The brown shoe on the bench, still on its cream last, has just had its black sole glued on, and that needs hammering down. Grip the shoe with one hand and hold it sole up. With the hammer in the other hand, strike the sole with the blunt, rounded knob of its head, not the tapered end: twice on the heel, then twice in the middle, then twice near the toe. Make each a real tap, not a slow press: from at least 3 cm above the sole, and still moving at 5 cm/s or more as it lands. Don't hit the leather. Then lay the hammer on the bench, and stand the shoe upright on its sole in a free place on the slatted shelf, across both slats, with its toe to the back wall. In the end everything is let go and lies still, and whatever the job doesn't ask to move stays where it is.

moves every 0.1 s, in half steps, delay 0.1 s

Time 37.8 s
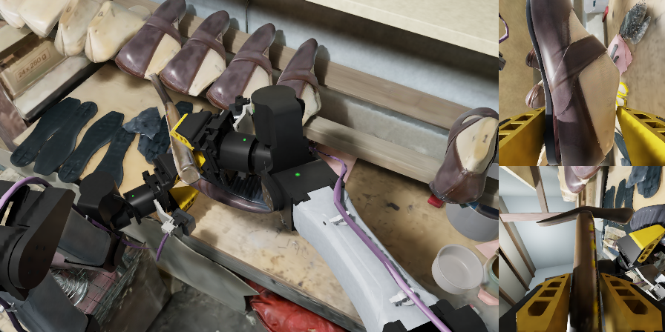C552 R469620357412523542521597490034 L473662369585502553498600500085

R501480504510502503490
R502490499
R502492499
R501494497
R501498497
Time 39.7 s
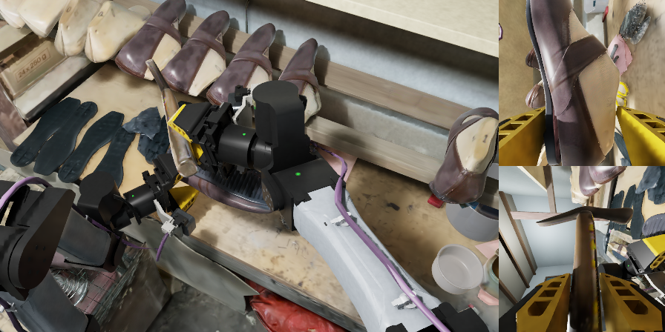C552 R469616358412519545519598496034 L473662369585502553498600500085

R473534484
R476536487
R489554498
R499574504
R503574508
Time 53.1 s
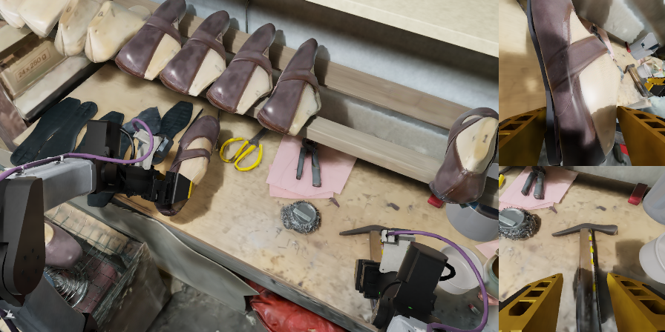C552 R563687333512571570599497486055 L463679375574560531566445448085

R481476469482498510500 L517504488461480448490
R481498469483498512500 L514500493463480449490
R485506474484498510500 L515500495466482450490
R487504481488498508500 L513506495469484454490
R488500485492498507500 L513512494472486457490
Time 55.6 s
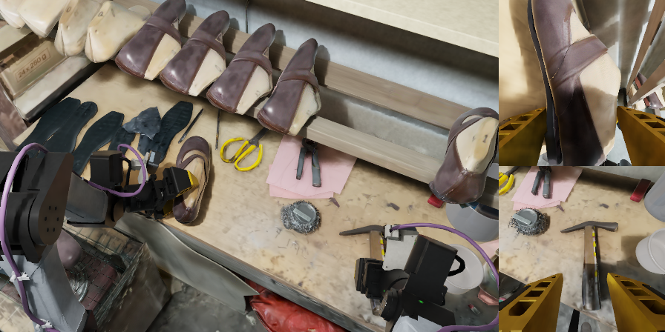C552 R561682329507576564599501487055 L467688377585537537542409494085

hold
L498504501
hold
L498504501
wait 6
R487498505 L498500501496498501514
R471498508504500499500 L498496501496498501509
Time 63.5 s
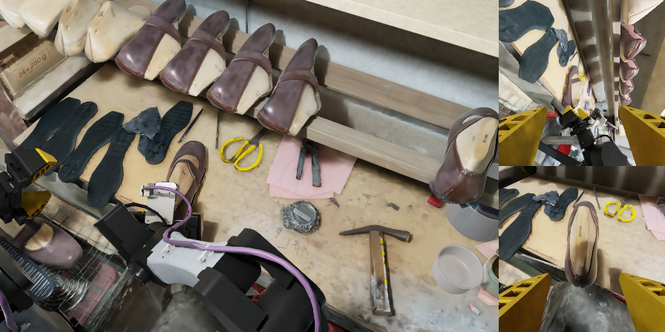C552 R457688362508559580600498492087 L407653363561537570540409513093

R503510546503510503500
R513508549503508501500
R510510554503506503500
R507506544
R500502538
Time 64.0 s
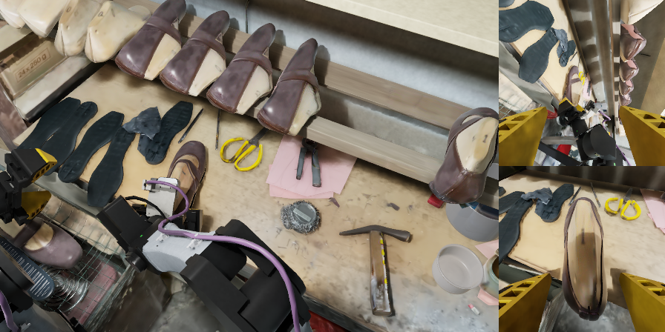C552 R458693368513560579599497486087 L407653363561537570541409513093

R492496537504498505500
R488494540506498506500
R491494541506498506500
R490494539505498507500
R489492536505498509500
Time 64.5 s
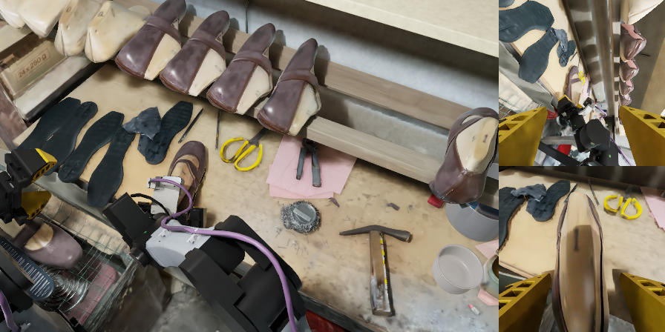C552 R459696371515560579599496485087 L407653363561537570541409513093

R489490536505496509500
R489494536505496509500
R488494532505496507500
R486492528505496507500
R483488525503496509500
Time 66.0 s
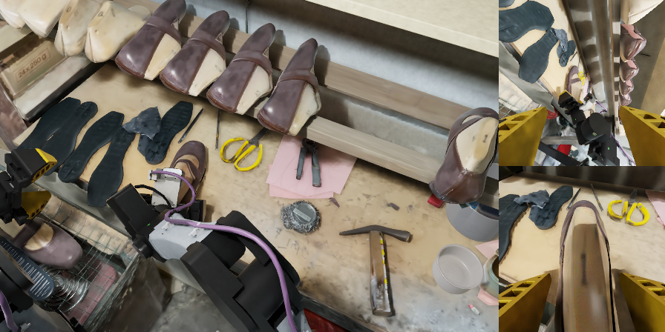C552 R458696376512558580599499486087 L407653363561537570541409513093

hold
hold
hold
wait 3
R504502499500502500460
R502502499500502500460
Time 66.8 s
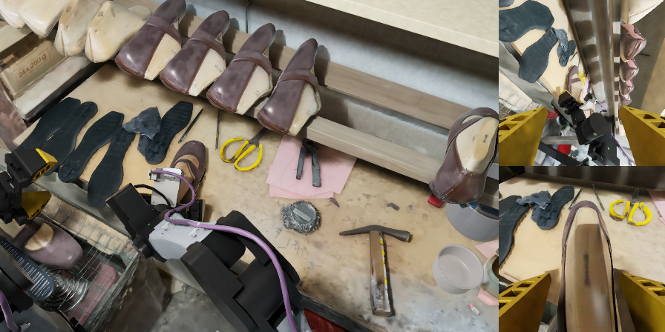C552 R457695377511558581599500486078 L407653363561537570540409513093

R504504499499500498460
R504504499499502498460
R504504499499502498460
R504502499499502498460
R504504499
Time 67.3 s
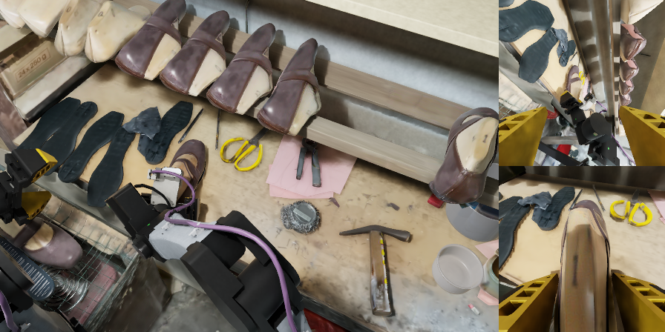C552 R457695377511558581599500487067 L407653363561537570540409513093

R504504499
R504502499
R504504499
R503492497501502497490
R502480495503502497490
R500458487509500497490
R499434479516500497490
R505408458520496495490
R511380441521492495490
R514350417523484494490
R502350444527486499490
R489354481530492509490
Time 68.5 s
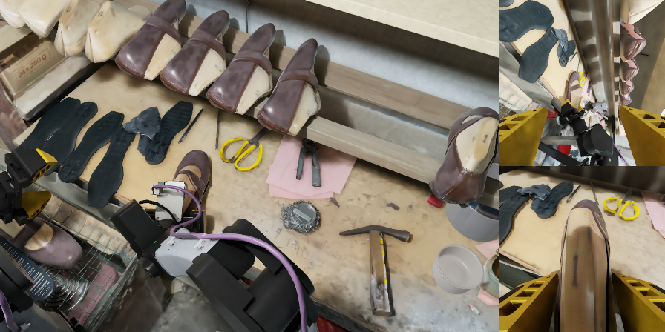C552 R462694365510559580600494493067 L407653363561537570540409513093

R487334481535492515490
R489344487535494515490
R487348494534498518490
R473356514535500522490
R484338484537494521490
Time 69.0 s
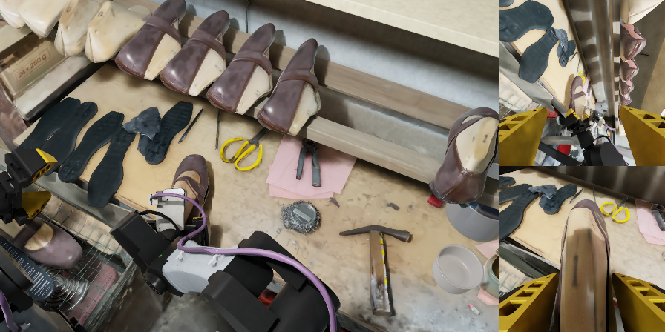C552 R463688359507558581599490499067 L407653363561537570540409513093

R487342486537494521490
R485344493538496523490
R475354513536500526490
R487340486538496525490
R490346484535496522490
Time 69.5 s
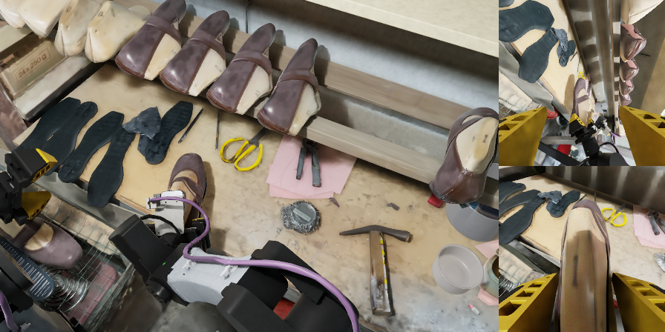C552 R464683355503557582599490503067 L407653363561537570540409513093

R488348489536498524490
R480358509536500526490
R498346488538498523490
R501352489537500521490
R495352493536500524490
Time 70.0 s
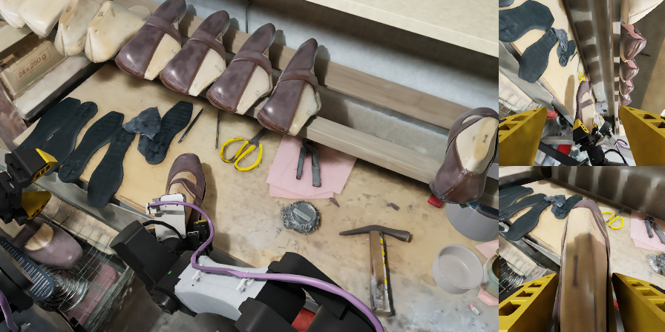C552 R466678350499555583599489508067 L407653363561537570540409513093

R500328483541498526490
R502344487538500523490
R501356491536502524490
R514338485541504522490
R517354488539506520490
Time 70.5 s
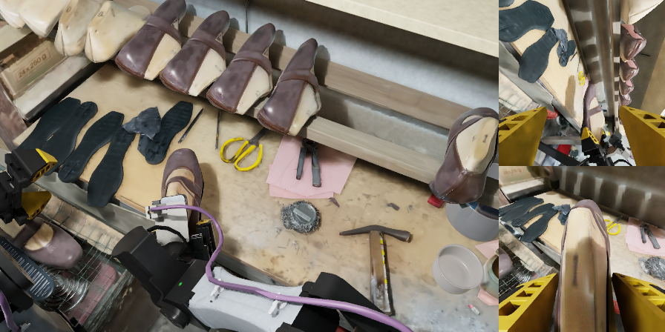C552 R467670345494551586599491512067 L407653363561537570540409513093

R534328471543504521490
R524338483539506522490
R545324476543508521490
R536350488539510520490
R555342477542512517490
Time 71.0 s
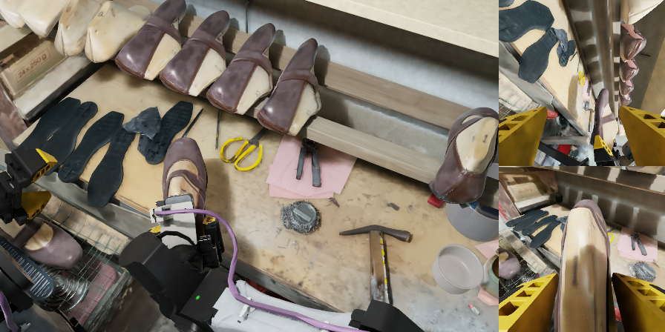C552 R471658340491544590599492514067 L407653363561537570540409513093

R543362483537512517490
R562344478542514517490
R548360486538514519490
R569342480543516519490
R554362486538514519490
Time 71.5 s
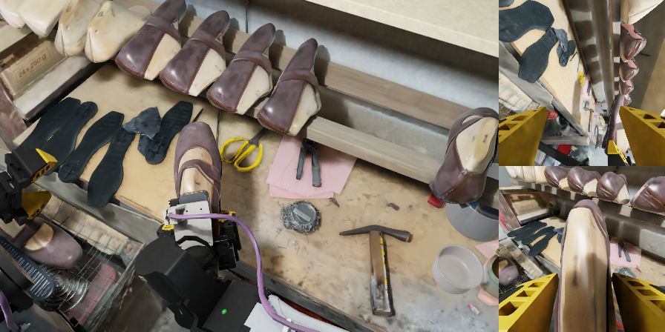C552 R478646338493534594599490511067 L407653363561537570540409513093

R573346479543518519490
R559364486537516521490
R578348480541518522490
R562366485538516523490
R581356485539520522490
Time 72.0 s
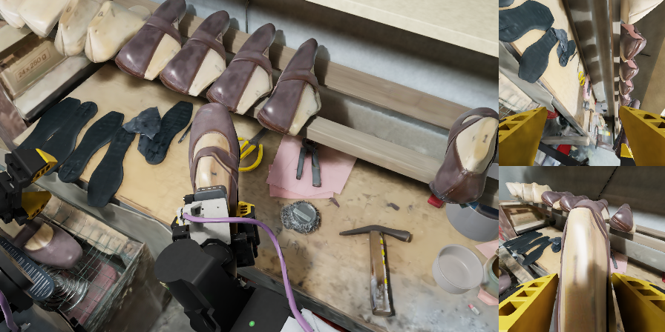C552 R486635335497525597599487507067 L407653363561537570540409513093

R567374492534518524490
R586362492536522526490
R595362495535524528490
R580374493531520528490
R585376496529520528490
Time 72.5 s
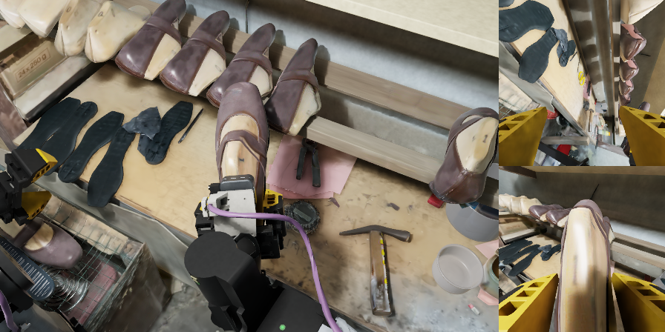C552 R497626336506517598599486497067 L407653363561537570540409513093

R573382496528516526490
R582384505524520526490
R587380512521520529490
R580380512521516529490
R578392518517516530490
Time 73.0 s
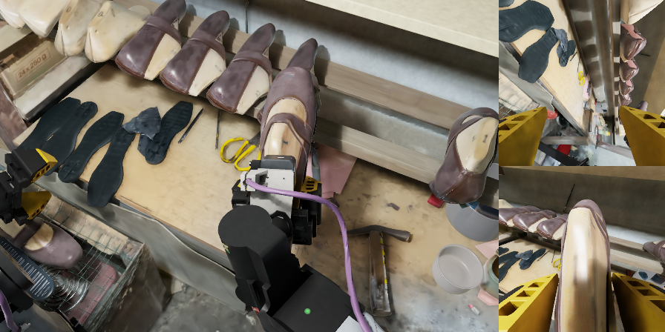C552 R512622341522518596597486481067 L407653363561537570540409513093

R572410524512516530490
R569422533509516526490
R541426522515508525490
R536428519514506523490
R536420519517508524490
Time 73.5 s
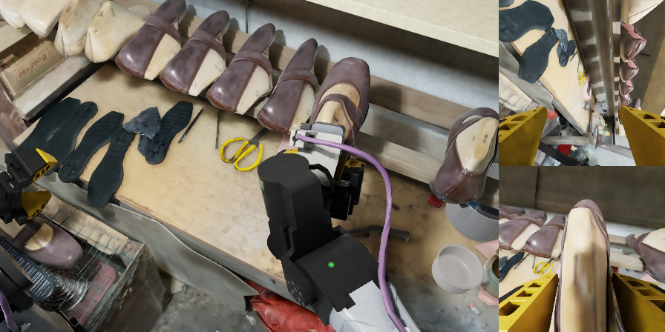C552 R528621348536528589593487466067 L407653363561537570540409513093

R539410527519510523490
R542406524524512521490
R531406517525508519490
R515404507529504517490
R511402507531504517490
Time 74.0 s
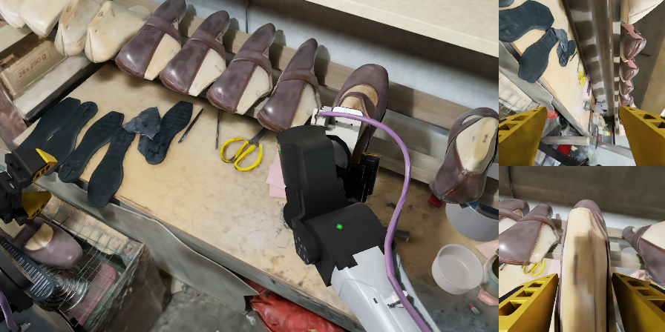C552 R536624354542538582591487460067 L407653363561537570540409513093

R510398505532504514490
R515396507534504514490
R517396507534506514490
R515396507536506513490
R514396510536506513490
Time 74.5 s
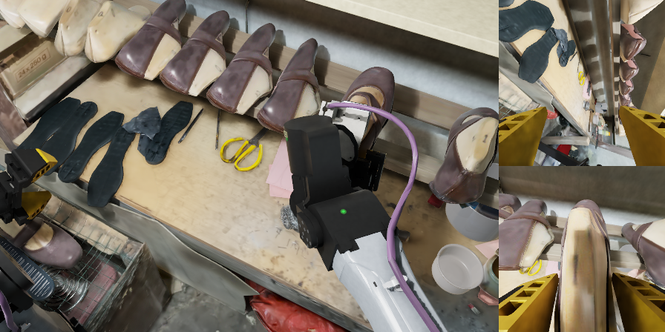C552 R538625356543542580590487458067 L407653363561537570540409513093

R511396509536506511490
R508394506536504511490
R504392501537502510490
R502392499539502510490
R502392499539502510490
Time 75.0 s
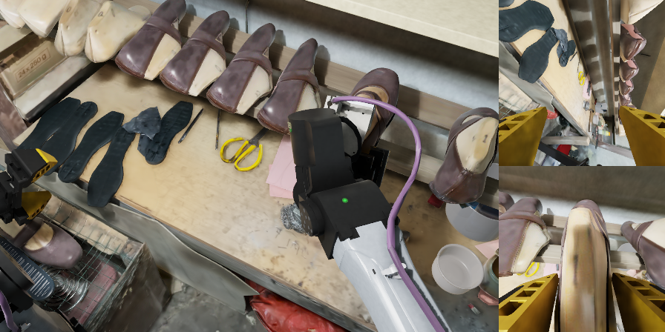C552 R540626357545544578589487456067 L407653363561537570540409513093

R502390499539502510490
R502390499539502510490
R502398499539502510490
R502418495532502508490
R503438497527502505490
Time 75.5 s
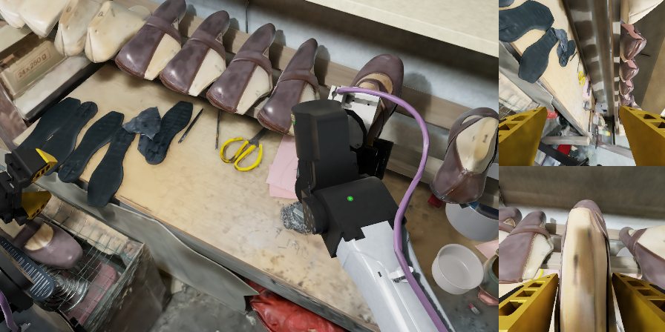C552 R540619357544540581589492456067 L407653363561537570540409513093

R501456502520502504490
R500474506513502502490
R500488506506502500490
R501496504
hold
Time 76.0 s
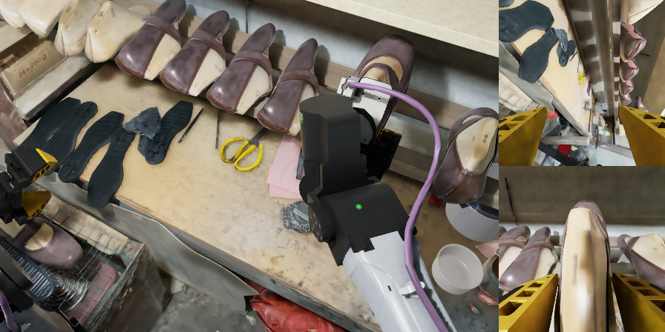C552 R540612357544533584589498454067 L407653363561537570540409513093

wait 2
R498504501
R498504501
R498504501
R501504502
R501504502
R501504502
R498506501
R498506501
R508514510493500505490
R517524519488502508490
R531542534477502514490
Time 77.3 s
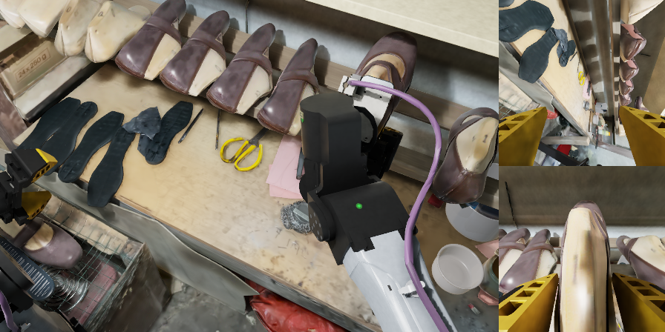C552 R541611358545532584588499453067 L407653363561537570540409513093

R538566544465500521490
R527570535465496521490
R522582533462494524490
R516582528460492524490
R508568525467492522490
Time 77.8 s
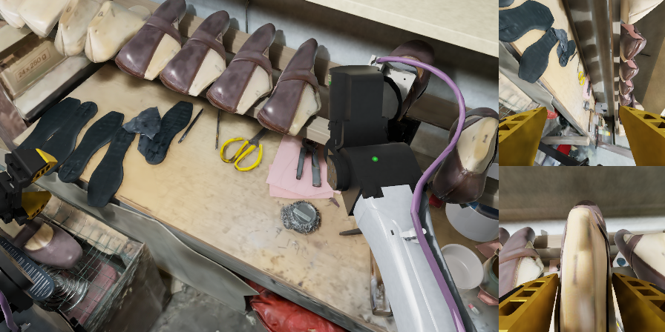C552 R551616366546545576585500448067 L407653363561537570540409513093

R511566519469494521490
R503564509471494521490
R503558509475494519490
R499548504480496515490
R496548499481496513490
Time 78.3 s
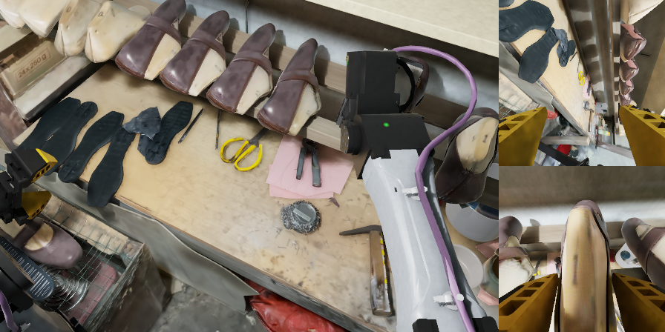C552 R555624372542558570585501448067 L407653363561537570540409513093

R493544498481494513490
R496542499483496512490
R497542499483496512490
R497540497485496512490
R495542498485496512490
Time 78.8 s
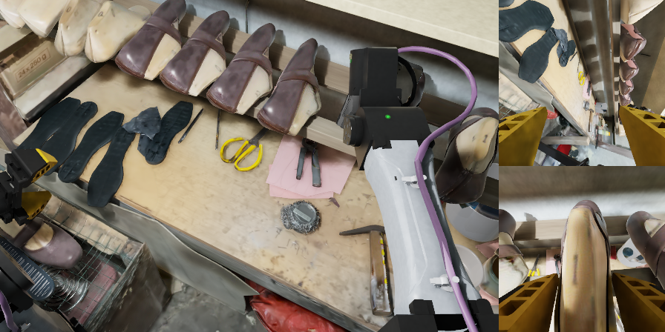C552 R556627373540563567585501448067 L407653363561537570540409513093

R495542498485496512490
R494538496484496510490
R494534494486496509490
R493528492488496508490
R492526490488496508490
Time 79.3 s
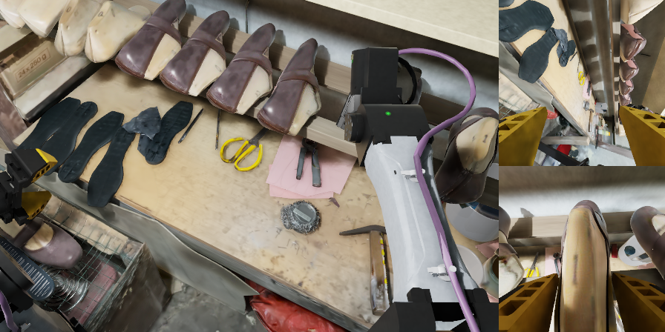C552 R556630374538565566586502448067 L407653363561537570540409513093

R494526489488498508490
R494526489488498508490
R495524491490498508490
R495520493493498505490
R496512495
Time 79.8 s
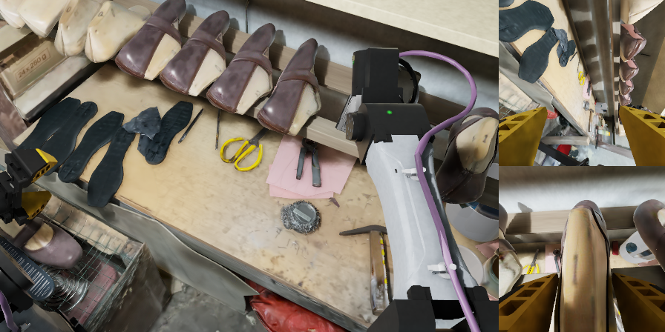C552 R556632374536568564586502449067 L407653363561537570540409513093

R497506497
R499504498
R499504498
R499504498
R499504498
R499504498
R499504498
R499504498
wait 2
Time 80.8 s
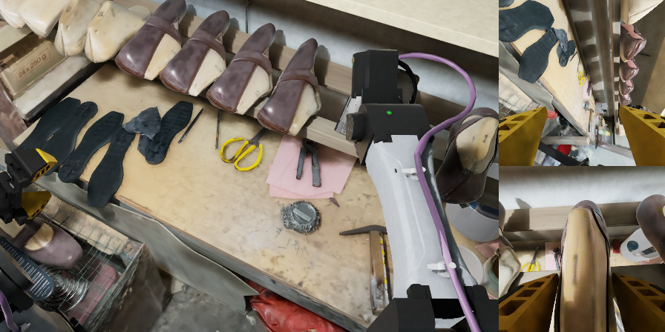C552 R555633373535569563586502449067 L407653363561537570540409513093

hold
R502500499500500500522
R502500499500500500522
R501500497500500500520
R500514487491500499500
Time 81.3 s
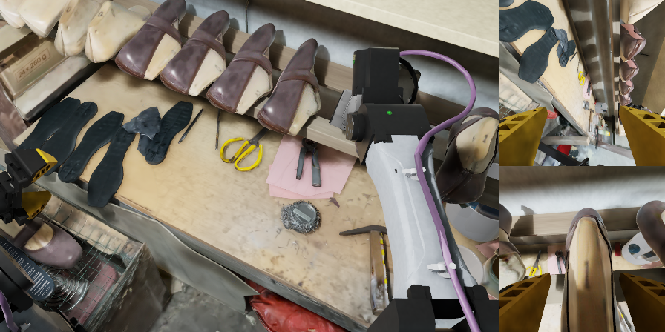C552 R555631375535566566586505449088 L407653363561537570540409513093

R499522484487500500500
R499524484485500501500
R499524484485500501500
R497520480487500500500
R492514477490500501500
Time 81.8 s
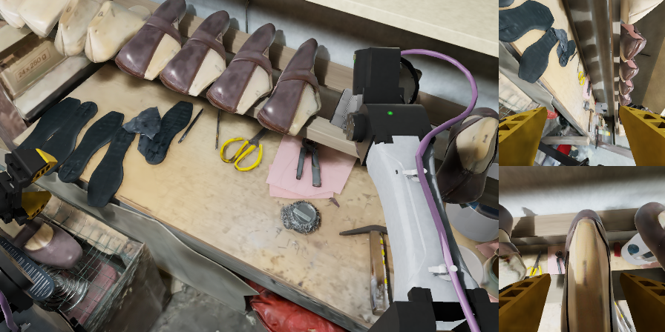C552 R555631374536567566586504449088 L407653363561537570540409513093

R486502467494500500500
R481494456
R470482438499500498500
R463476430503500497500
R463472424506502494500
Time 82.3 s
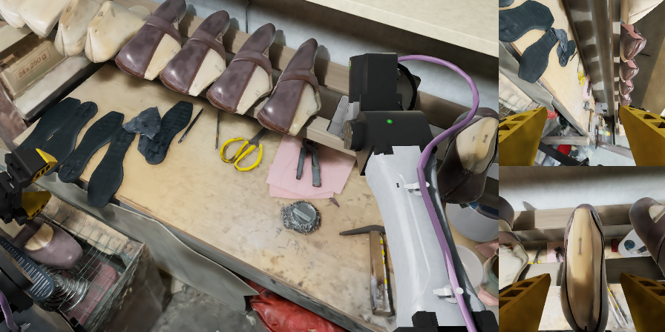C552 R553629368536567565586503449088 L407653363561537570540409513093

R465472423508502493500
R472478438506504494500
R479484446504506494500
R484490453502506493500
R485498457500504494500
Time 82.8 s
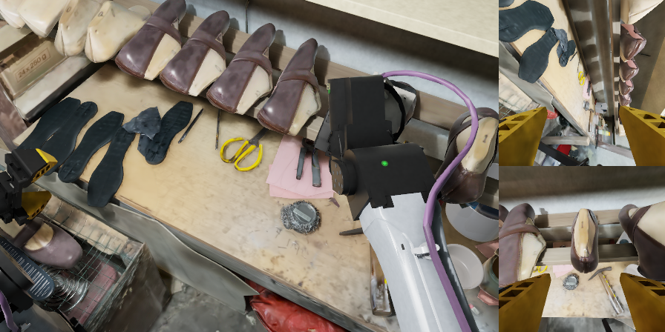C552 R545620355537560571587505450088 L407653363561537570540409513093

R486498460500504494500
R491500467501504496500
R494504477499504496500
R497508480497504497500
R496508482497504497500
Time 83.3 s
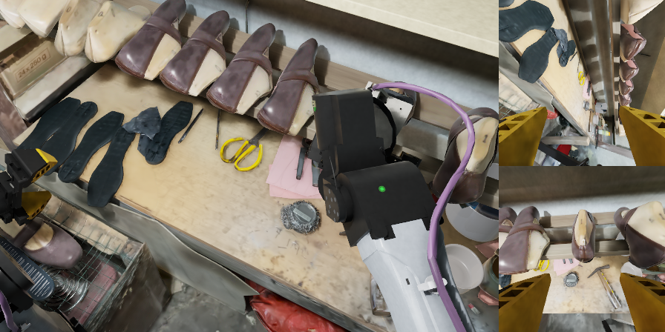C552 R542617349539556573586504450088 L407653363561537570540409513093

R493508481
R493506481499502496500
R493506481
R494506483
R498508488
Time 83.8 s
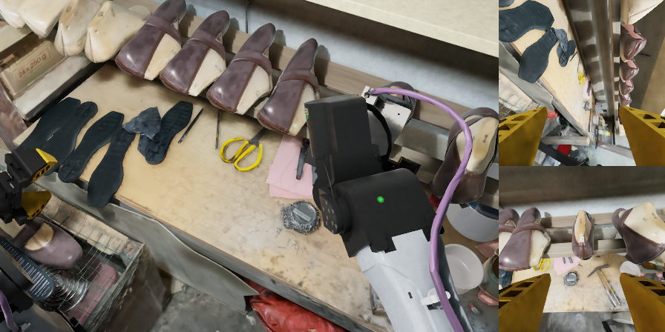C552 R541616346540554574586504449088 L407653363561537570540409513093

R500512494495502498500
R501512496
R499512496
R499512496
R499510496
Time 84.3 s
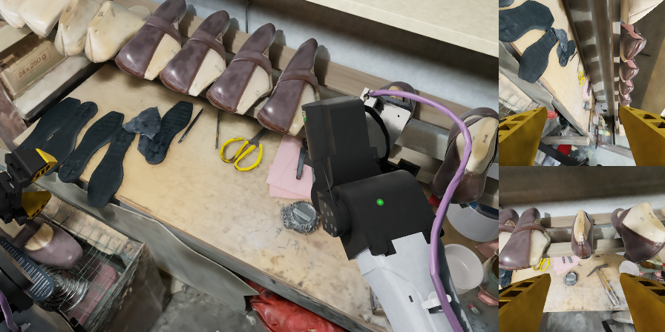C552 R541616345541554573586504449088 L407653363561537570540409513093

R499508498
R500506500
R500504500
R499504503
hold
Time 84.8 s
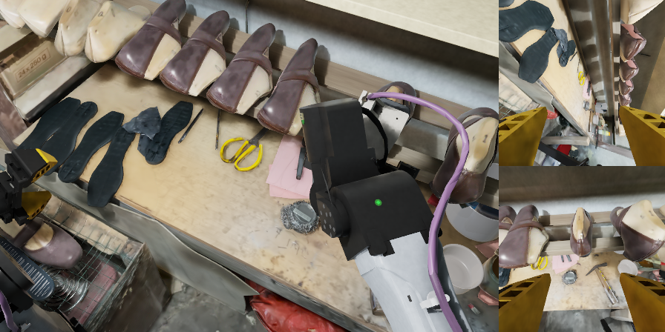C552 R541617345542555572586503449088 L407653363561537570540409513093

hold
hold
hold
hold
hold
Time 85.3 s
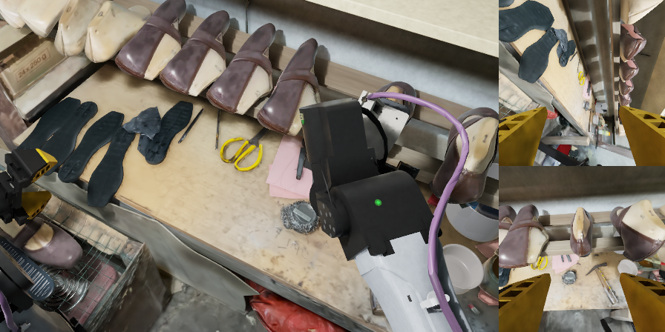C552 R541617345542555572586503449088 L407653363561537570540409513093

hold
hold
hold
hold
hold
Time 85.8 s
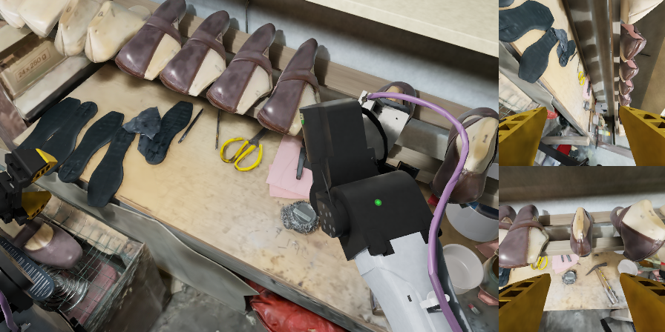C552 R541617345542555572586503449088 L407653363561537570540409513093

hold
hold
hold
hold
hold
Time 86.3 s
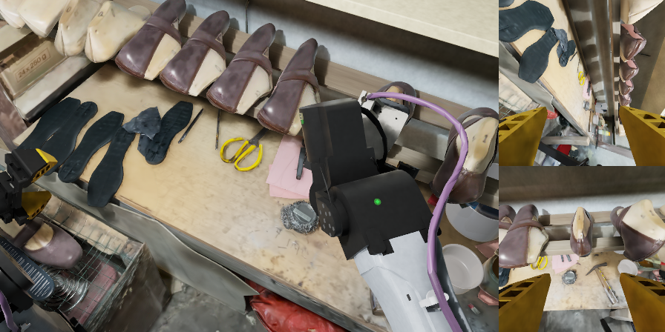C552 R541617345542555572586502449088 L407653363561537570540409513093

done
